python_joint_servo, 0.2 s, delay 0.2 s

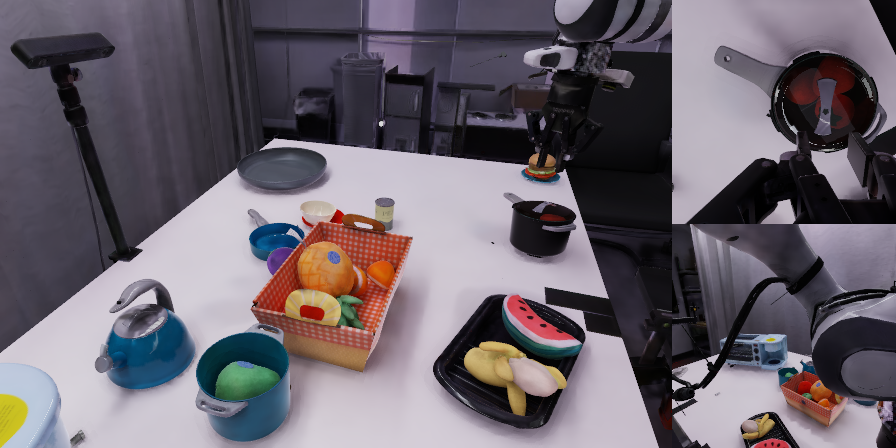R joints -40 14 -8 -129 12 140 -113, 360 -384 182, 4 10 -99, -83 56 2, 34. Camera 503 503 511, 27 -82 -50, -95 -31 0
arm.servo_j([-0.705, 0.241, -0.139, -2.252, 0.205, 2.439, -1.974])
arm.gripper.move(0.034)

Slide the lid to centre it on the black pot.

arm.servo_j([-0.696, 0.225, -0.153, -2.228, 0.161, 2.375, -1.930])
